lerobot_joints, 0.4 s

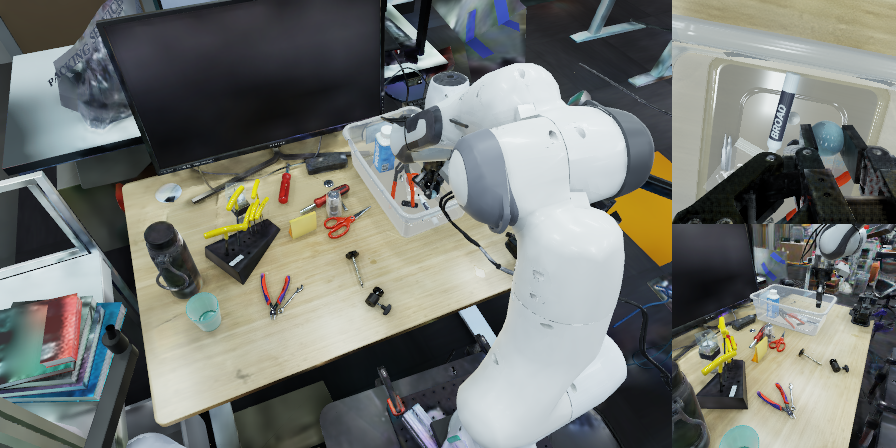R joints 7 17 -20 -122 4 138 -33, 555 -136 139, -2 -7 -100, -27 96 -6, 23. Camera -101 342 1004, 58 -19 -79, -31 -95 0
{"j1.pos": 6.6, "j2.pos": 17.3, "j3.pos": -19.5, "j4.pos": -121.7, "j5.pos": 4.3, "j6.pos": 137.8, "j7.pos": -33.0, "grip.pos": 26}

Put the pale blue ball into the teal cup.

{"j1.pos": 14.5, "j2.pos": 0.5, "j3.pos": -15.1, "j4.pos": -134.6, "j5.pos": 1.2, "j6.pos": 135.6, "j7.pos": -21.9, "grip.pos": 0}
